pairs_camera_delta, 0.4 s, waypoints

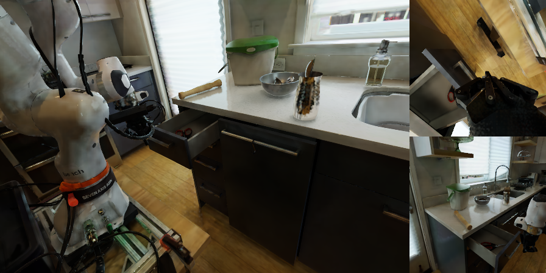R -248 24 854, 26 84 48, -95 31 -3, 0. Camera 368, -13 -85 -50

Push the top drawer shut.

position x=+15 y=+20 z=+36 rotation rx=+0.7 ry=+1.1 rz=-1.1
